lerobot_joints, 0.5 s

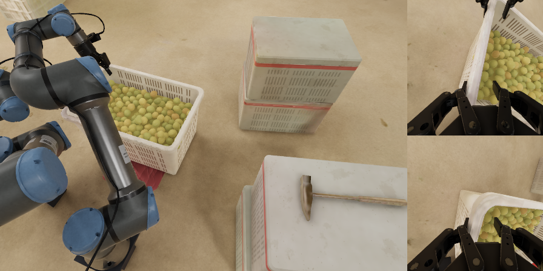R joints -43 -142 -43 -105 76 35, 531 320 278, 5 -42 -91, 45 -80 40, 56. L joints -35 -37 -155 -72 58 32, 314 267 285, 52 -13 -84, 45 -80 40, 57. Camera 42 -585 1073, 48 32 -82, 56 -83 0
{"right_j1.pos": -42.7, "right_j2.pos": -142.4, "right_j3.pos": -42.8, "right_j4.pos": -105.5, "right_j5.pos": 75.6, "right_j6.pos": 35.2, "right_grip.pos": 64, "left_j1.pos": -34.7, "left_j2.pos": -37.1, "left_j3.pos": -155.4, "left_j4.pos": -72.4, "left_j5.pos": 57.9, "left_j6.pos": 32.0, "left_grip.pos": 65}

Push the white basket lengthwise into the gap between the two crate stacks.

{"right_j1.pos": -43.1, "right_j2.pos": -141.5, "right_j3.pos": -43.1, "right_j4.pos": -105.9, "right_j5.pos": 75.3, "right_j6.pos": 35.0, "right_grip.pos": 64, "left_j1.pos": -35.5, "left_j2.pos": -36.6, "left_j3.pos": -155.0, "left_j4.pos": -73.2, "left_j5.pos": 57.7, "left_j6.pos": 31.3, "left_grip.pos": 64}
